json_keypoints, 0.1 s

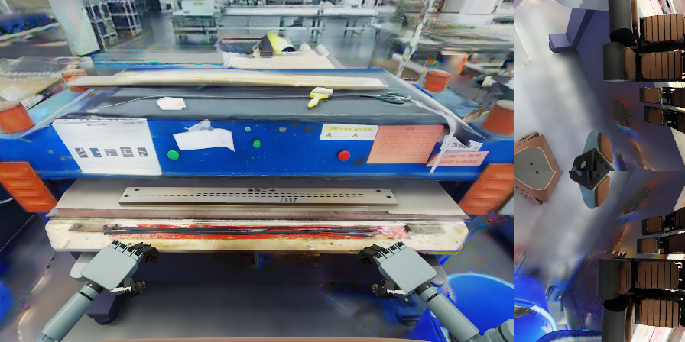R 426 -356 -33, 9 0 -100, -100 1 -9, 59, tips -75 -67 113, -88 -140 119, -61 -144 115, -14 -81 61, 6 -92 53. L 434 341 -32, 9 0 -100, 100 -1 9, 58, tips -75 72 110, -85 144 115, -57 147 113, -12 83 62, 8 92 53. Base. Camera 53 0 678, 77 -1 -63, 0 -100 0
{"right": {"points": [415.4, -355.9, 86.7, 465.3, -356.0, -29.4, 386.7, -355.0, -36.4], "thumb": [-75.1, -67.3, 112.9], "index": [-88.0, -140.4, 118.8], "middle": [-60.7, -143.5, 115.4], "ring": [-14.0, -81.4, 61.5], "little": [5.5, -91.9, 53.2]}, "left": {"points": [423.5, 340.7, 87.8, 473.4, 340.4, -28.1, 395.5, 341.6, -35.2], "thumb": [-74.9, 71.8, 109.7], "index": [-84.5, 144.4, 115.4], "middle": [-57.3, 146.5, 112.9], "ring": [-12.2, 83.1, 62.5], "little": [8.1, 92.1, 53.3]}, "base": [0.0, 0.0, 0.000]}

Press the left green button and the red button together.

{"right": {"points": [427.3, -356.0, 87.1, 479.0, -356.2, -28.8, 396.6, -355.1, -36.1], "thumb": [-74.8, -67.2, 112.9], "index": [-87.7, -139.8, 118.7], "middle": [-60.4, -142.9, 115.3], "little": [5.5, -91.7, 52.7]}, "left": {"points": [435.5, 340.7, 88.4, 487.5, 340.1, -27.4, 405.4, 341.4, -34.9], "thumb": [-74.8, 71.8, 109.7], "index": [-84.4, 144.2, 115.4], "middle": [-57.2, 146.4, 112.9], "ring": [-12.2, 83.5, 63.3], "little": [8.1, 92.3, 53.8]}, "base": [0.1, 0.0, 0.000]}
